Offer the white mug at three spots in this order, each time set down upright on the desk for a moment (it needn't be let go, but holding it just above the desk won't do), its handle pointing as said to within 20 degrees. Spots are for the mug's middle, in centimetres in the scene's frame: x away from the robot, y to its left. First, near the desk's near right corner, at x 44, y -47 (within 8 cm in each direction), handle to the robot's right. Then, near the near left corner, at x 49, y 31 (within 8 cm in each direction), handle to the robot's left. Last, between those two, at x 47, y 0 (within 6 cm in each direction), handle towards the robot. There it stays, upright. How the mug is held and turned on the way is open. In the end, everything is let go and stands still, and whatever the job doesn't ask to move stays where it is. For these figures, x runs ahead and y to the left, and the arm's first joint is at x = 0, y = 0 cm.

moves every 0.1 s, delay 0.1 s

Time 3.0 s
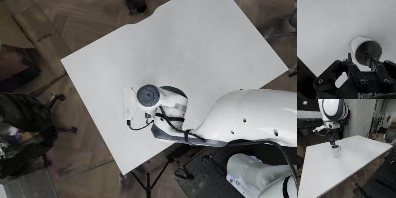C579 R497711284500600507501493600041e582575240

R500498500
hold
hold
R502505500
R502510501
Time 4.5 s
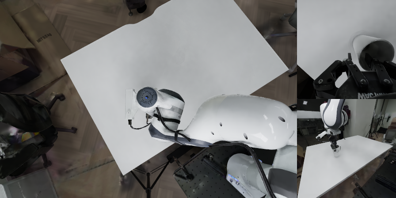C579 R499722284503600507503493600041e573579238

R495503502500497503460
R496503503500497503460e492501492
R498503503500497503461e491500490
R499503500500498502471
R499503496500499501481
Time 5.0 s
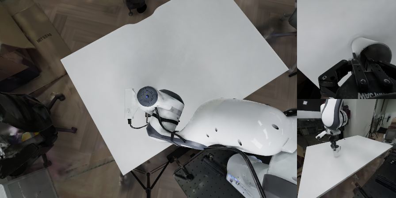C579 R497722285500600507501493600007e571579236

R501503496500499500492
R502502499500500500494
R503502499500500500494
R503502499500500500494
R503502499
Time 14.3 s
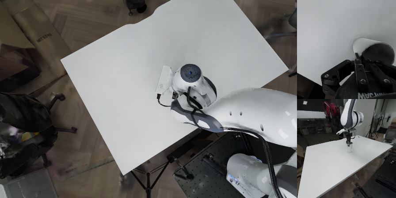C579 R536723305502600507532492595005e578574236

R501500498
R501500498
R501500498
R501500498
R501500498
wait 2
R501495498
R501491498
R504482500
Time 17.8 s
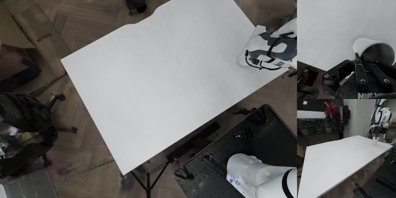C579 R643719346505600506553492585005e608580257

R502506518
R500505517
R501504517
R501503516
R501504516
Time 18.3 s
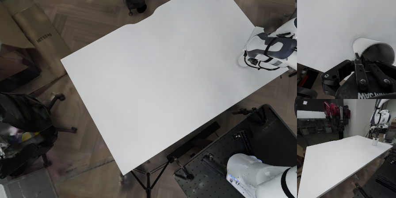C579 R643723347505600505553493585005e608582260

R501505516
R501507516
R501510516
R501510515
R501510515
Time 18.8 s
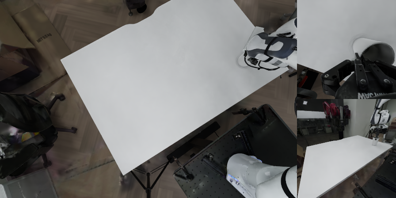C579 R643723347504600505553493585005e608583260

R501510515
R501510515
R501510515
R501510514
R502509512
R500500500
hold
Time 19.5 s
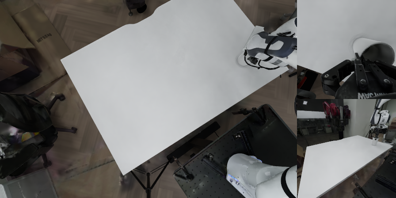C579 R643723348504600506553493585006e608583260

R500495499
R500495499
R500497499e500498498
R500500500e500500500
R500502500e500501501
R500502500e500501501
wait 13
R500496500
R500491500
R497481498500498500494
R494472495500496500494
R480466484500488500494
R467460473500480500494
R451459458500471500494
R439461448501464501494
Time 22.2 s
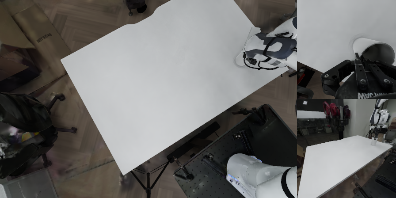C579 R636721345504600505538494592005e607580257

R433466442501460501494
R432470439502458501494
R433473440502457501494
R435475442502457501494
R437475445503457500494
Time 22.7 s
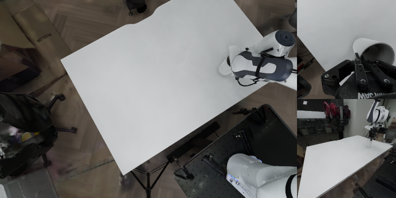C579 R610718327499600505486495599005e605571244

R438476448503456500494
R437477451503456500494
R437477453503456501495
R436478456503457501495
R437479458503457501495
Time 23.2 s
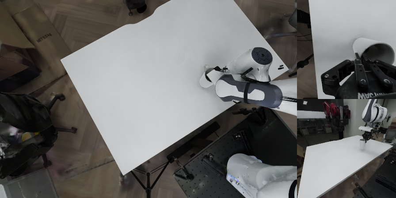C579 R584717310495600503436495576005e602566235

R436480460503457500495
R435480461503457500495
R433481463503457500494
R433482465503457500495
R433482466503457500495
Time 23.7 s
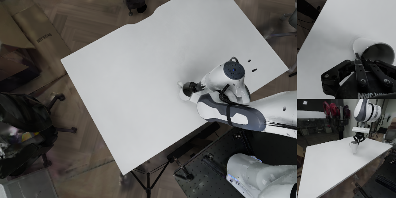C579 R555716295493600500405493531005e596565229

R431482469503457500494
R428483472503457500494
R426485473502457499495
R424488474501457498495
R423490475500457498495
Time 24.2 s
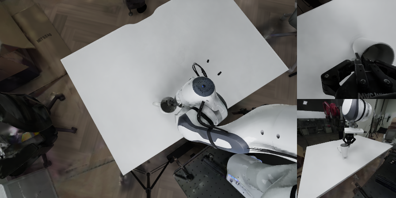C579 R526714281491600498403491476005e590566228

R425493477501459497495
R427495479501461497495
R435498483501466497495
R441500486501469497495
R452502491502474497495
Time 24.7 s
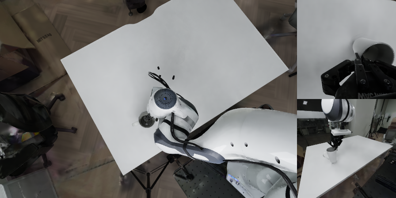C579 R498715269492599494425490434005e580572232

R460503495502478497495
R472503499502484497495
R480502502502488496495
R489501506503492496495
R495500507503494496495
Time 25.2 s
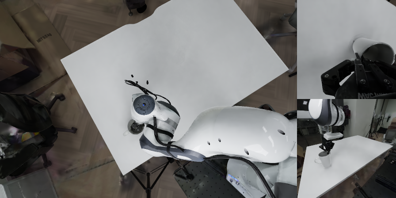C579 R486721264493599491440489421005e572578236

R499499508503496497495
R501498509503497497495
R502497510504498497495
R502496510504498497495
R503498510504498497494
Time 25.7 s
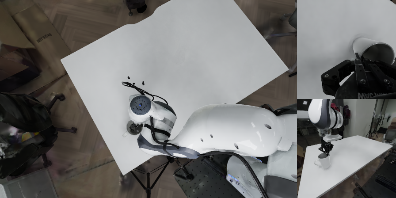C579 R485723264493599491442489420005e570580238

R503501510504499497494
R503503510504499497494
R503506510504499497494
R503505510504499497495
R503505510504499497494
R503505510504499497494
R503505510504499497494
R503506510504500497495
R503505510504500497495
R503505510504500497494
R504505510503500497495
R504505510503500497494
R504505510503500497494
R504505510503500497494
R504505510503500497494
R504505510503500497494
R504498510503500497494
R504491510503500497494
R506482512503498497495
R509472514503496497494
R521466524504486498495
R533461533504477498494
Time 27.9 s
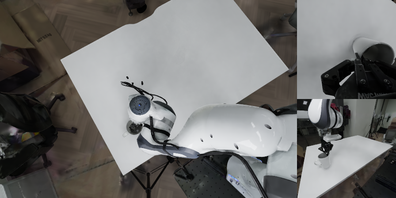C579 R485722266493599491446489417005e572580239

R550462543504466497495
R563466549504458497495
R571473549504453497494
R574478547504450496495
R574482542504449496494
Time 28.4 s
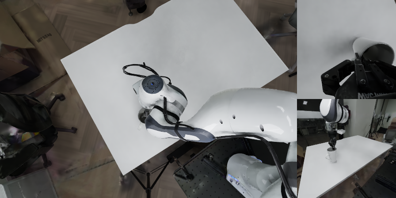C579 R501717283495599490493489401005e581577243

R572485539505449496495
R571487536505449496495
R572489534505449496495
R569491530504452496495
R566492527504455496495
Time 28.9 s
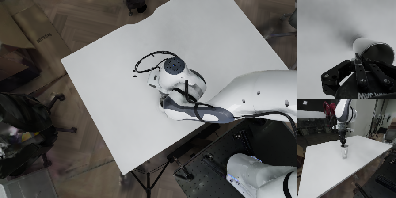C579 R523719298500600490554492416005e590576247

R556492521505464496495
R546493516505471496494
R532494510505480496494
R522495506505487497494
R514496504505493497495
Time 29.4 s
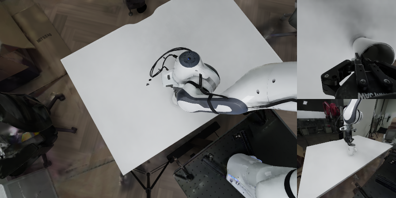C579 R536722303503600492579492439005e596576250

R511498504504496497495
R511499505504497497494
R511499506504498497495
R511501507504498497494
R511503506504498497494
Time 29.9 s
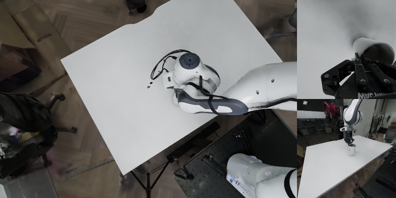C579 R536723302503600492581493441005e596576250

R511505506504499497494
R511507506504499497494
R511507506504499497494
R511507506504500497494
R511507506504500498494
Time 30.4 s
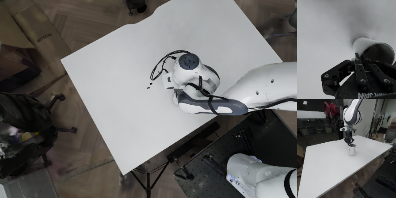C579 R536723302504600492582493443005e596576250

R511507506504500498494
R511507506504500498494
R511507506504500498494
R511507506504500498494
R511507506504500498494
R511507506504500498494
R511507506504500498494
R511507506503500498494
R511507506503500498494
R511507506503500498494
R511504506503500498536
R511501506503500498536
R511501506503500498535
R511498507504500497525
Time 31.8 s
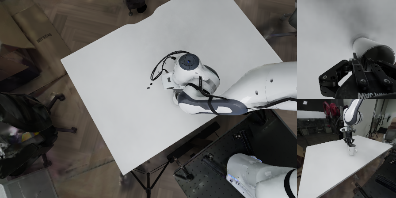C579 R536724302503600492581493442026e596576251

R511491507504500497516
R511486507504500497506
R511471507504500497500
R511456507504500497500
R512438506504500497524
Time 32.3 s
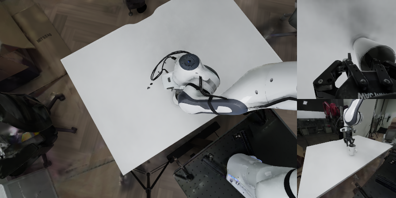C579 R535720304502600493581495442043e597574247

R514425503503500496524
R517421500502500495540
R518422498502500494534
R518435497502500494524
R517448496502500495514
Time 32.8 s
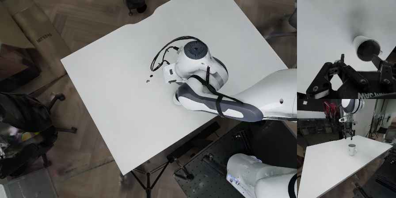C579 R535699305502600495582495442083e599568237

R516466496501500495505
R516478497500501496500
R516486497500501496500
R515489497500501496500
R514489497500501496500
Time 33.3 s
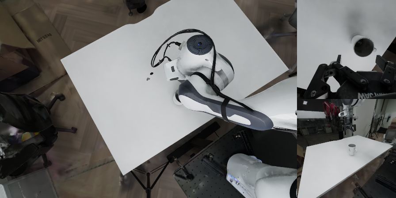C579 R536693305503600495582495443088e599564230

R514489497500501496500
R512490498501501497500
R509491499
R506495499
R504499498
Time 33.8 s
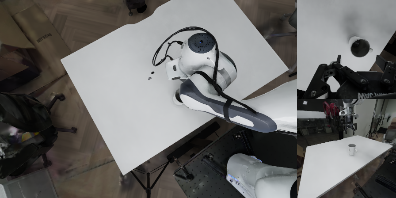C579 R538690305506600496581493442088e600564228

R502502498
R501503499
R500502500
R499501501
R498501502
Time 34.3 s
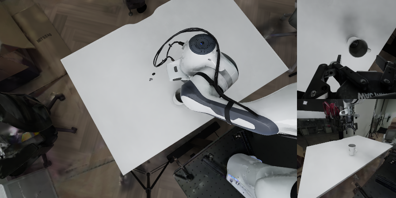C579 R540690304506600496581493442088e600563227

R498501502
R497501502
R497501501
R497501501
R497501501
R497501501
R497501501
R498501501
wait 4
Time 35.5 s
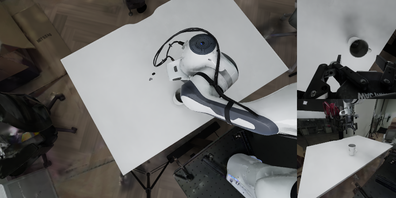C579 R539690304506600496581493442088e600563227

hold
hold
hold
hold
hold
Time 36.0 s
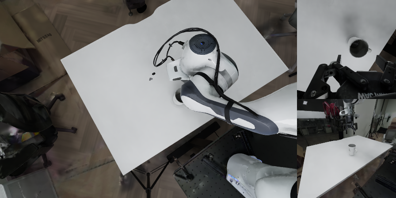C579 R539690304506600496581493442088e600563227

done
